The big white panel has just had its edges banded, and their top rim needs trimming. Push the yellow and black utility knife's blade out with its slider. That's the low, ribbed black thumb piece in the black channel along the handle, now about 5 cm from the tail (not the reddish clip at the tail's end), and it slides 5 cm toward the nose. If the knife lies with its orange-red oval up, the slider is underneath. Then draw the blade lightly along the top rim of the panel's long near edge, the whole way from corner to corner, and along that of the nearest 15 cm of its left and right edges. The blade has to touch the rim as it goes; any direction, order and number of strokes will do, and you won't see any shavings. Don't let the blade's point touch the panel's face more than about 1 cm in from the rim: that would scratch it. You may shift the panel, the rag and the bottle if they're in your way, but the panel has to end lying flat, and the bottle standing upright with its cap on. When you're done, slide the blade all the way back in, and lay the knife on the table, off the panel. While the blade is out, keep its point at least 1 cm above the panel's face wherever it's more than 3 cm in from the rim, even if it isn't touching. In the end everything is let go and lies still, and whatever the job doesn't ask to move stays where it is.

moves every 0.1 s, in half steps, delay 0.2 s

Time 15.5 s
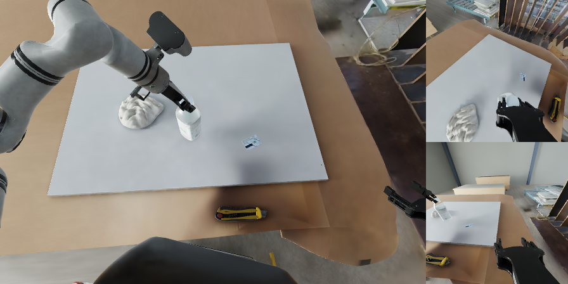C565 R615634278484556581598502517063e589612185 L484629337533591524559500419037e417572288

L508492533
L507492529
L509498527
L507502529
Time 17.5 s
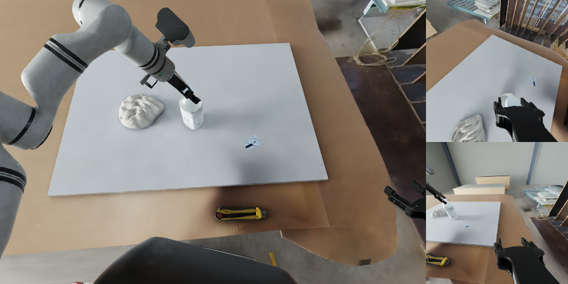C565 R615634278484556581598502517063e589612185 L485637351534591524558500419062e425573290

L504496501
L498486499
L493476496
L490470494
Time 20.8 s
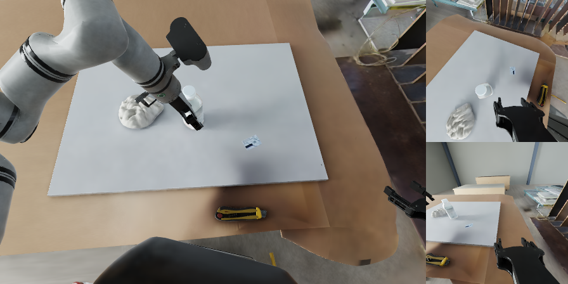C565 R615634278484556581598502517063e589612185 L490627322526595517545504411062e425570290

L567654341494552516500e563582488
L566642314492558510500e565582479
L559614310491558504500e562574474
L545578334492548500500e551556475
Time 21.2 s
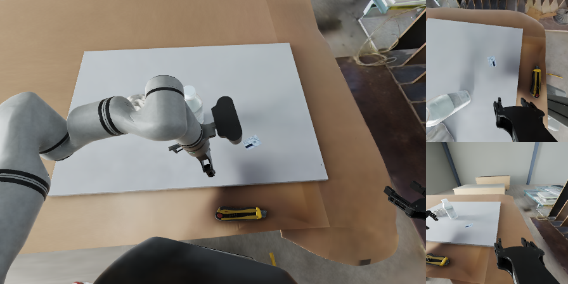C565 R615634278484556581598502517063e589612185 L500655297517598507515505401062e434583289

L528544390493530498500e534534481
L511516454498510499500e515514492
L504502493
hold
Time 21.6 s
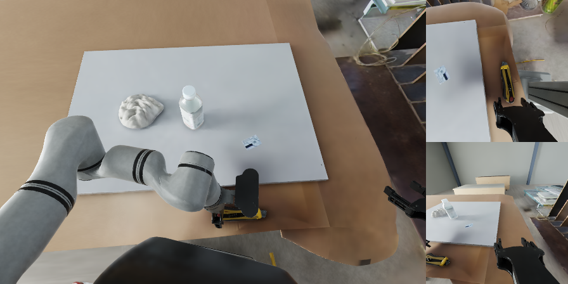C565 R615634278484556581598502517063e589612185 L508669269517599497486500401062e443593285

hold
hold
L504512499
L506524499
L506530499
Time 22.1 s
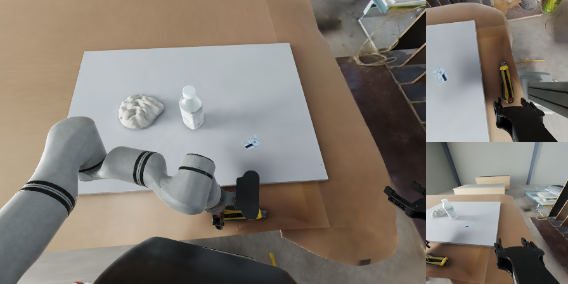C565 R615634278484556581598502517063e589612185 L508670269517598498486500401062e443594285

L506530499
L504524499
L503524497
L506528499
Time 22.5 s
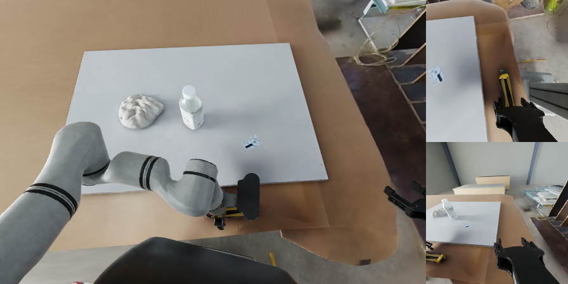C565 R615634278484556581598502517063e589612185 L509675269517599498487500401062e444596283

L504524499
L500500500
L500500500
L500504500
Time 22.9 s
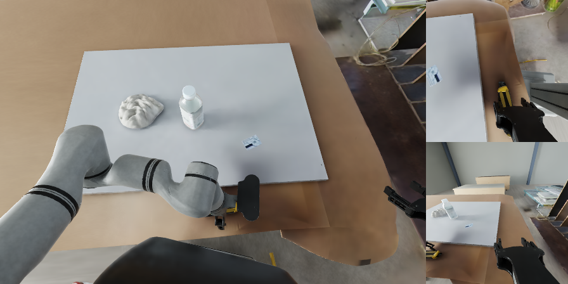C565 R615634278484556581598502517063e589612185 L510677269517599498487501401063e444597283

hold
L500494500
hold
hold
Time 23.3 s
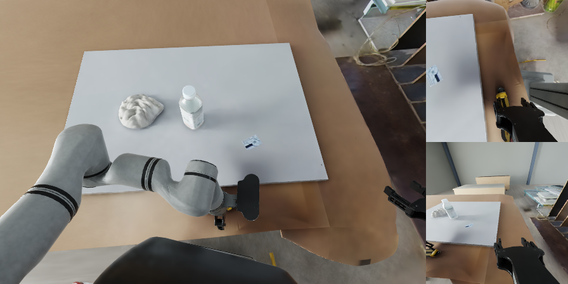C565 R615634278484556581598502517063e589612185 L509677269517599497486500401063e444597283

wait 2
L492492502502500500500
L482484502
L476482504500496500500
L477482506
L476482504
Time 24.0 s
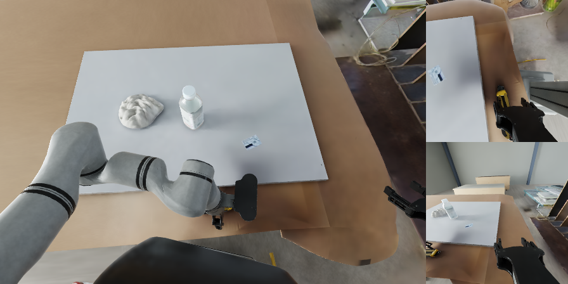C565 R615634278484556581598502517063e589612185 L508674269517598498486501401063e442596284

L484488502
L480496503500496500500
L474498504
L469500508500494500500
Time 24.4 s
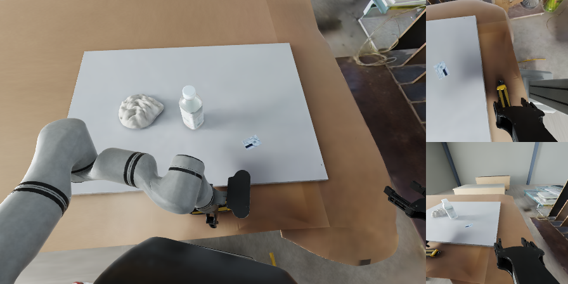C565 R615634278484556581598502517063e589612185 L504671270517598498487501401063e438594284

L470502505
L472502505
L474500504498496500500
L478500503
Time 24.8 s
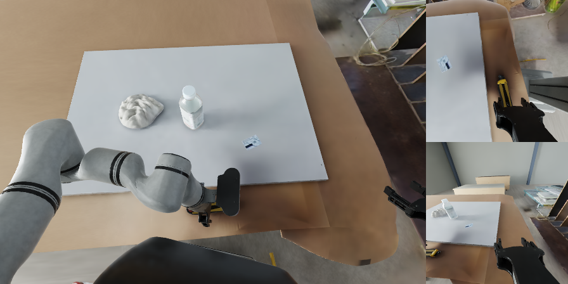C565 R615634278484556581598502517063e589612185 L498671271518598499489501401063e433594284

L482500502
L484500502
L486500502
L488500501500498500500
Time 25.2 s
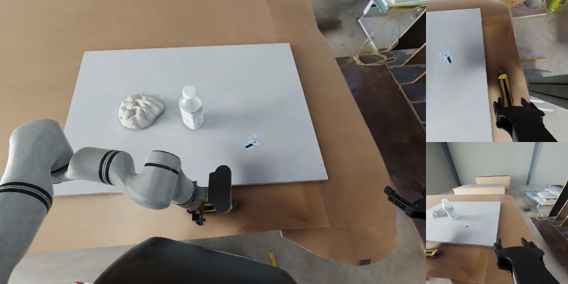C565 R615634278484556581598502517063e589612185 L494671272517599498491500400063e428594284

L488500501
L488500503
L488500503
L492500500
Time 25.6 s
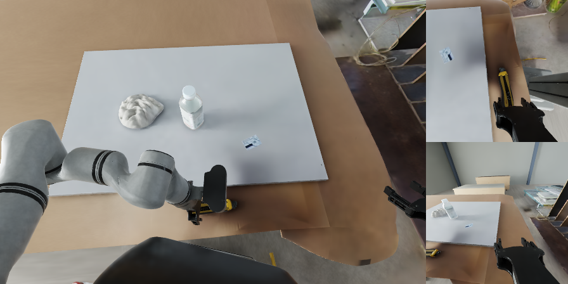C565 R615634278484556581598502517063e589612185 L491671272517599499491500400063e426593283

L492500500
L494500501
L494500501
L494500500500498500500
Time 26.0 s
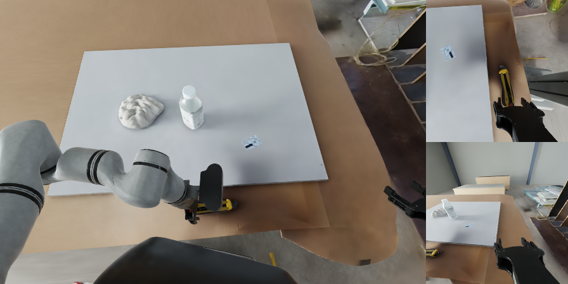C565 R615634278484556581598502517063e589612185 L489671273517599499492500400063e424593283

L494500500
L494500501
L494500501
L494500500
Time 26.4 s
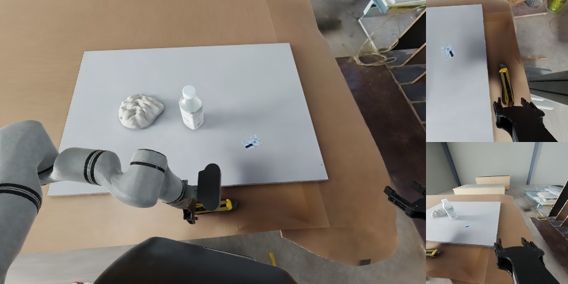C565 R615634278484556581598502517063e589612185 L488671273517599499492500400063e422593283

L494500500
L492500502
L494500501
L494500500
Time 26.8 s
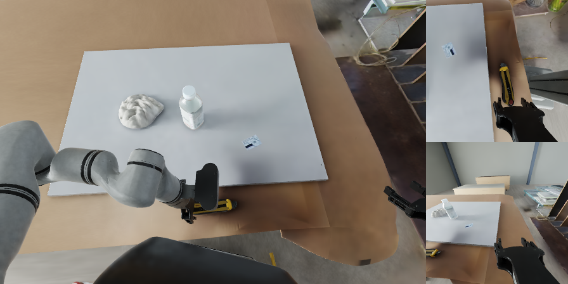C565 R615634278484556581598502517063e589612185 L487671273517599499492500400063e421593283

hold
hold
hold
hold
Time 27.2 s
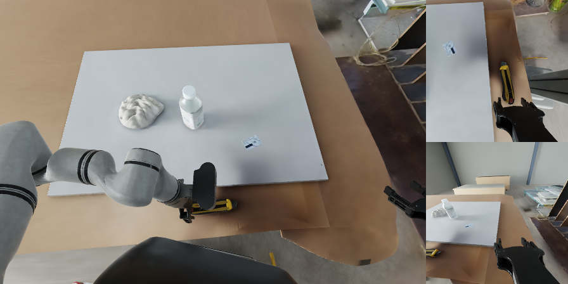C565 R615634278484556581598502517063e589612185 L486671273517599499493500400063e420593282

L504512499
L506524500500498498500
L506532499
L504532499
L506530499
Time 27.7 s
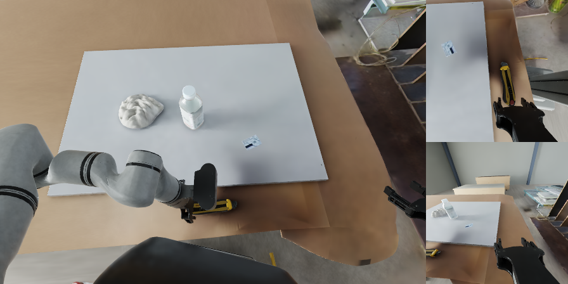C565 R615634278484556581598502517063e589612185 L487673273518598499493500400063e420594281

L506530499
L503520497
L501518498
L502522500
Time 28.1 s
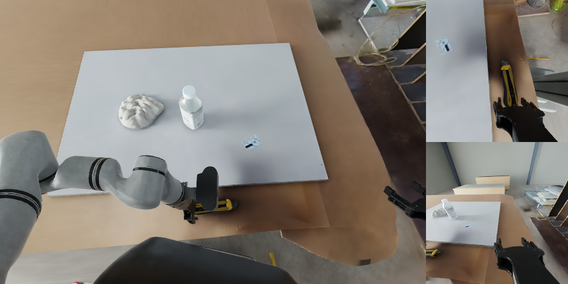C565 R615634278484556581598502517063e589612185 L488679273518598499494500400063e420597280

L502516500500500500460
L502506500500500500460
L500502498498500500460
L499502496498500500460
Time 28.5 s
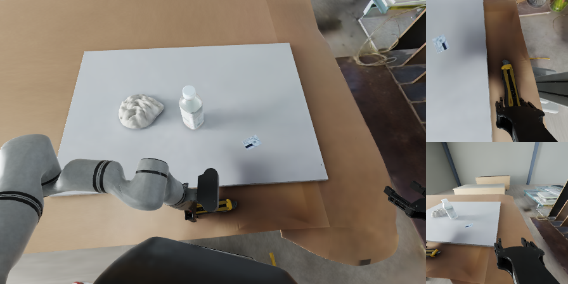C565 R615634278484556581598502517063e589612185 L488682273518598499494501400048e421598279

L499502496498500500460
L499502496500500500460
L499490496
L500478498
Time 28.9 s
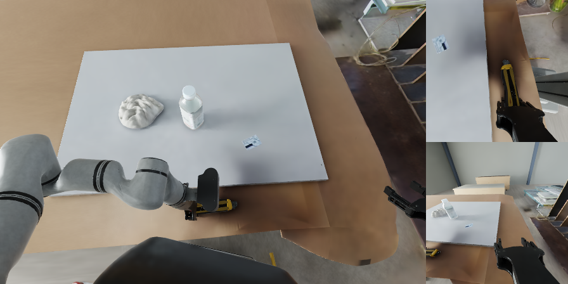C565 R615634278484556581598502517063e589612185 L488682273518598499493500400044e421598279

L501476504
L501474506
L499470502
L501468504
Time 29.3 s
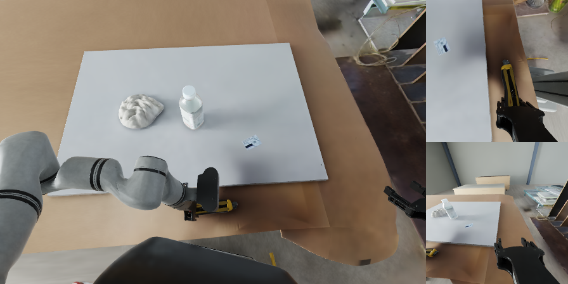C565 R615634278484556581598502517063e589612185 L488678273518598498493500400044e421597280

L501470504
L501468504
L499470504
L501482504
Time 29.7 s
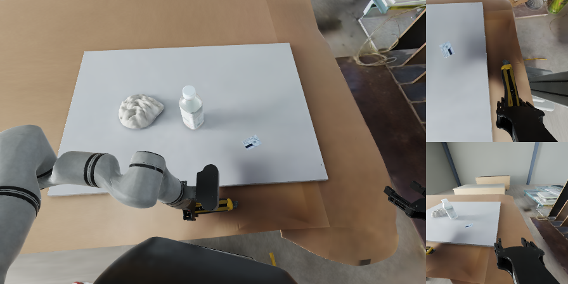C565 R615634278484556581598502517063e589612185 L488672272518598498493500400044e421594282

L501494504
hold
hold
hold
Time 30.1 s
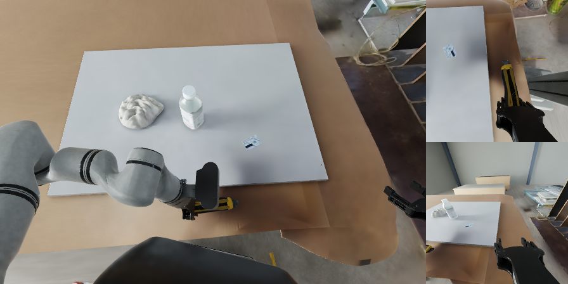C565 R615634278484556581598502517063e589612185 L488670273518598499493500400044e421593283

hold
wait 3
L501498506e505498503
L509496520500498502490e515494509
L518496539503496503490e529488515
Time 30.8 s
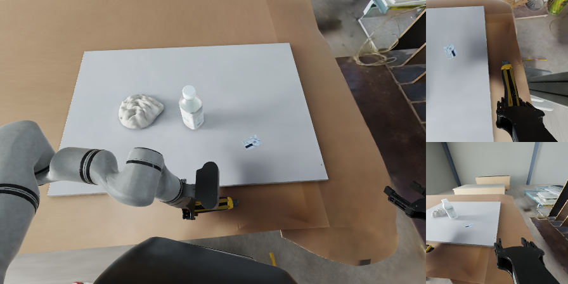C565 R615634278484556581598502517063e589612185 L488670273518598499493500400044e422592283

L532492552503496505490e542482520
L542484560503494505490e553476522
L552476565505494503490e559472522
L558470566502494501490e563466519
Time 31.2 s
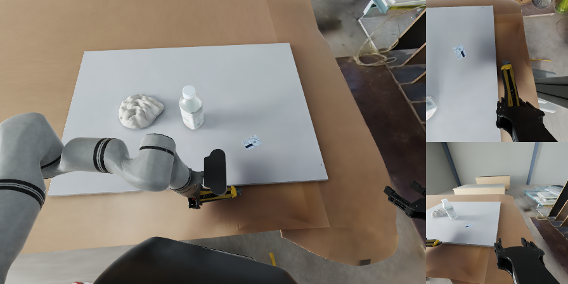C565 R615634278484556581598502517063e589612185 L492668282515599501498502400044e427589286

L565462562500492502490e568462518
L571456554500492500490e571460513
L573454543500494498490e570460507
L570452534499494496490e565462502
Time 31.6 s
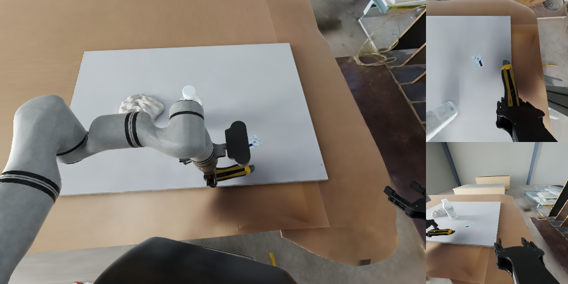C565 R615634278484556581598502517063e589612185 L504662296513599504506503400044e440583289

L567454522497494497490e559464497
L559458514497496497490e554468494
L549464506497496497490e544474493
L537474501497498497490e532480494
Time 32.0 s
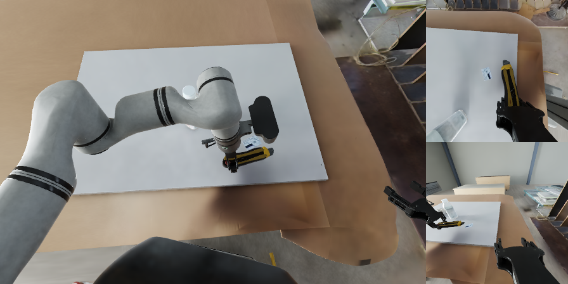C565 R615634278484556581598502517063e589612185 L517652303515599504512502401044e453575290

L522486498e519488495
L510494499e508496498
L504500499
hold
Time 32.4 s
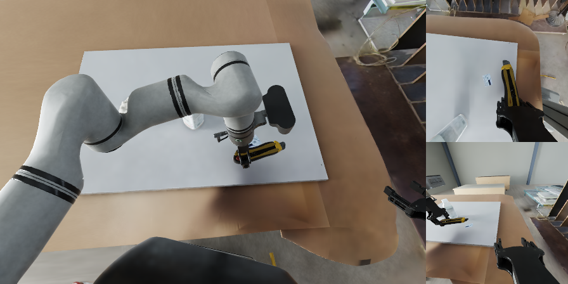C565 R615634278484556581598502517063e589612185 L523648304517599503514501401044e459571289

hold
hold
hold
R490504502501500504500e498502499
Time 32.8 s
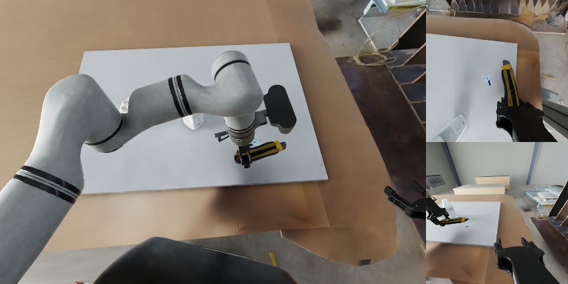C565 R615634278484556581598502517063e589612185 L524648304517599503514500401044e459571289

R465518507500498516500e489506497
R431534513500498533500e480512493
R400544519500498548500e468518489
R375546521501500562500e459522486
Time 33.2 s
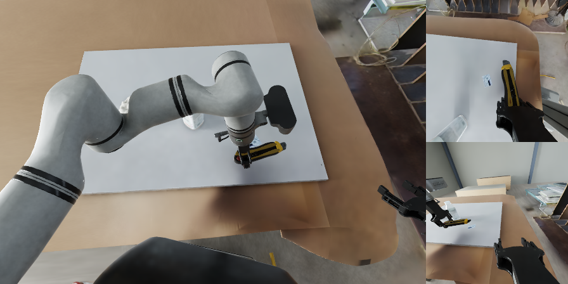C565 R610636279479555581598510518063e588613185 L524648304517599503513500401044e459571289

R359542521500502572500e451522486
R348534520496504582500e445524485
R346522520495506586500e441522488
R355512520493510586500e439520489
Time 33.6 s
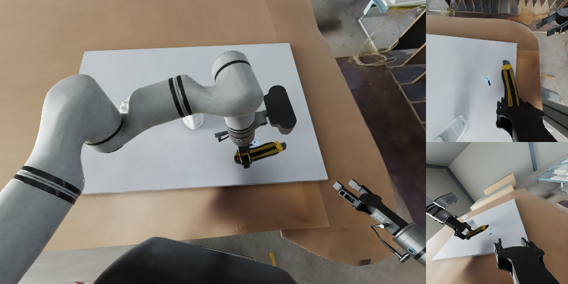C565 R584645283457541580583553518063e580617182 L524648304517599503513500401044e459571289

R367504521488512583500e439516489
R383496519487510580500e445514493
R402494519487510569500e450510496
R421494516486508559500e456508497
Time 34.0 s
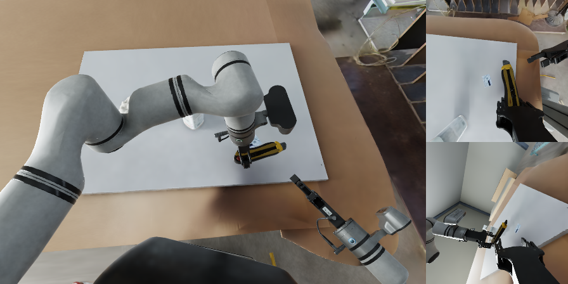C565 R554647287444515581539592509063e569621180 L524648304517599503513500401044e459571289

R443494512490506544500e467506498
R469496508494504526500e479502499
R488498503497504511500e491500498
hold
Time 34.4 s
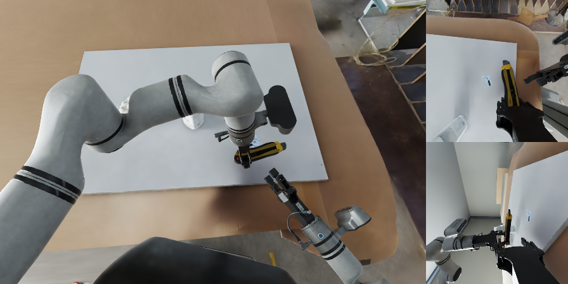C565 R539646290444501583503600501063e561622180 L524648304517599503513500401044e459571289

hold
hold
hold
R486502520500500500495
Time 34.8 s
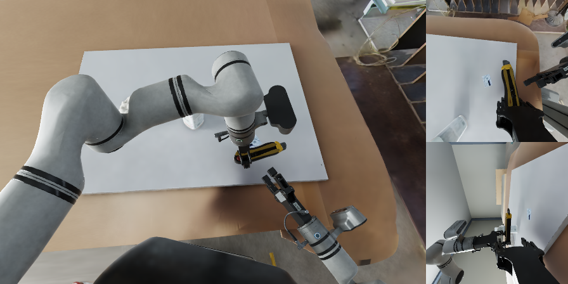C565 R538646290446500584500600499063e560622180 L524648304517599503513500401044e459571289

R473504540500500500495
R463502551502498501492
R465502550500500502492e521506528
R465500550500500500492e527504524
R471502549500500498492
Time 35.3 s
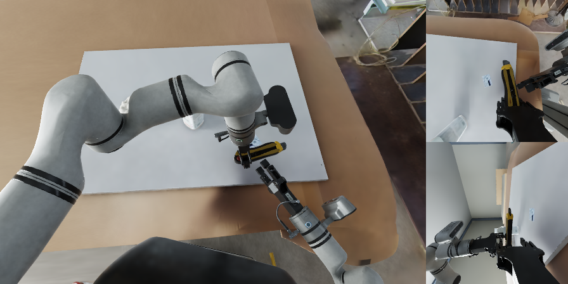C565 R533646298446500584500600500056e559624184 L524648304517599503513500401044e459571289

R483500529500500500492
R490500509500498500492
R499502502500500500492
R500502502500500500492
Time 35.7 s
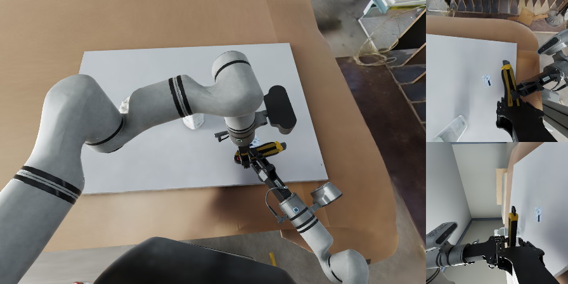C565 R529646305446500584500600500045e562625188 L524648304517599503513500401044e459571289

R500500500500500500492
R500500500500500500492
R500500500500500500492
R500500500500500500492
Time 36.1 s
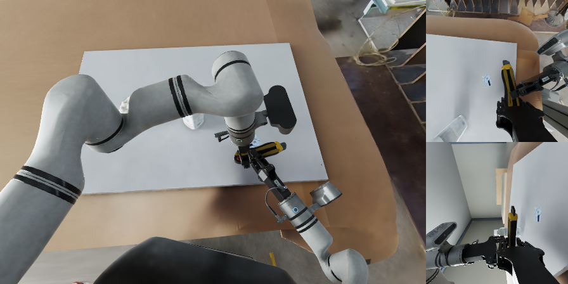C565 R529647305446500584500600500034e562625188 L524648304517599503513500401044e459571289

R500500500500500500492
R500500500500500500492
R500502500500500500492
R500504500500500500492
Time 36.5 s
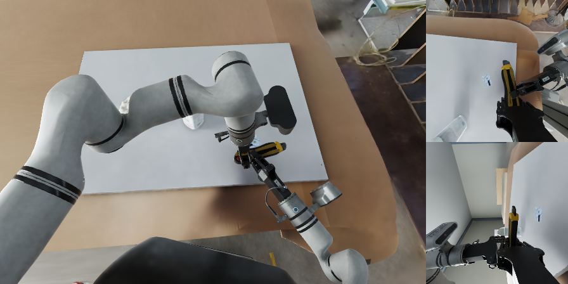C565 R528646305446500584499600500023e562625188 L524648303517599502513500401044e459571289

R500504500500500498495
R500504500500500498495
R504504501500500498506
R507504502
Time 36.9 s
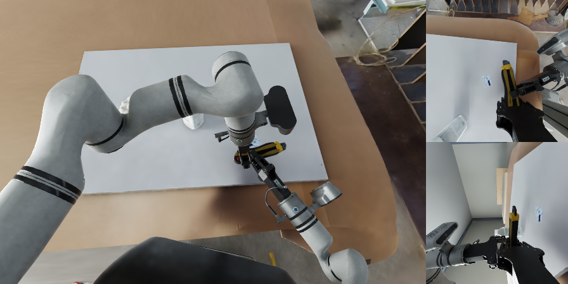C565 R528646305446499584499600500022e562625188 L524648304517599503513500401044e459571289

R513504503e533494502
R520504505e540492504
R531506509
R538508513 L496500499
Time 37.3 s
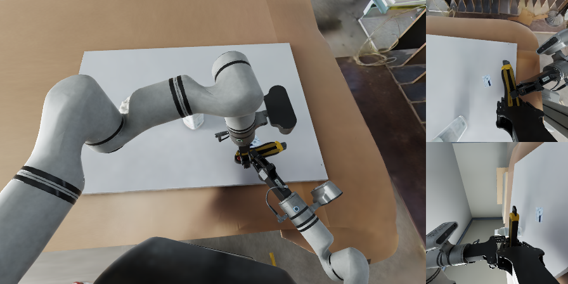C565 R529646305445499583500600501022e565624189 L524648304517598503513500401044e459571289

R545510515 L493500498
R550512516498506499500 L491500498
R550512516496506499500e534492514 L493502498
R550512516496506499500e537490515 L496502499
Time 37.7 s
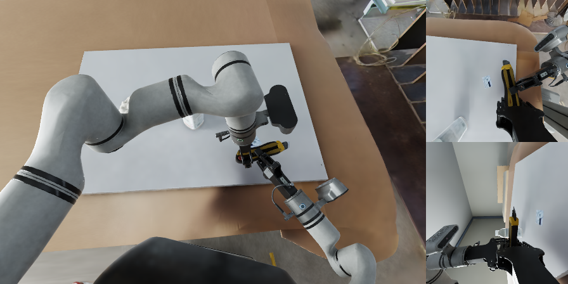C565 R533646307443498582499600502023e570624191 L525647304518598503513501401044e459571289

R538512513498506499500 L496502499
R536514513
R538512513
R540512512498506499500
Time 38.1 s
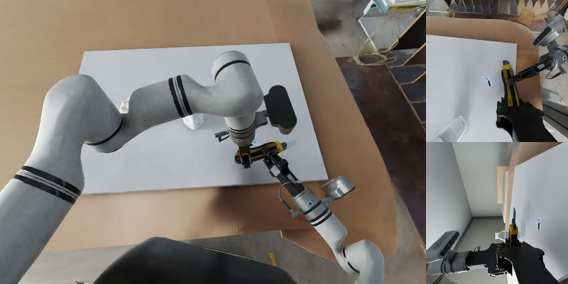C565 R537646308443498582499600501023e574623194 L524648304517599503513500401044e459571289

R534510510498506499500
R532510511498506499500
R534510512498506499500 L496500499
R538510513498508499500 L496500499
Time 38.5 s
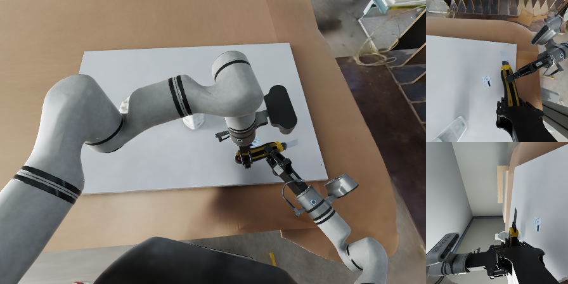C565 R539646309443498582499600501023e576622196 L524647304518598503513500401043e459571289

R538510513498508499500 L496502499
R538510513498508499500e519492503 L496502499
R536510512497508497500e519492501 L496502499
R530510511496508499500 L494502500
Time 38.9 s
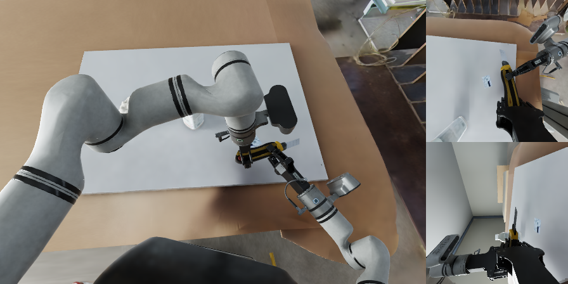C565 R541647310442498582499600502023e577622197 L525647304518598503513500401043e459571289

R527510510496508499500 L494502500
R525510510496508499500 L494502500
R525510510498508499500 L494502500
R525510510498508499500 L494502500
